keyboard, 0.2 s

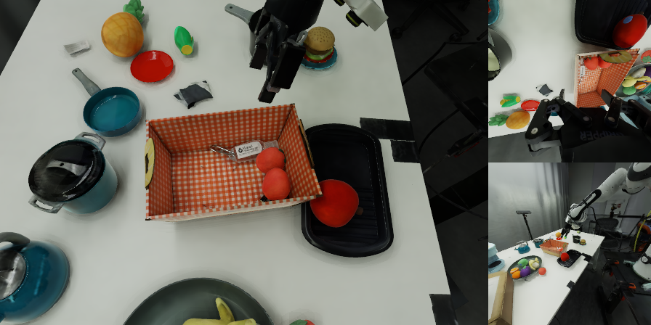R 28 383 336, -30 92 -26, 13 -23 -97, 88. Camera 536, 1 89 45, 100 -1 0

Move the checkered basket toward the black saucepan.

-
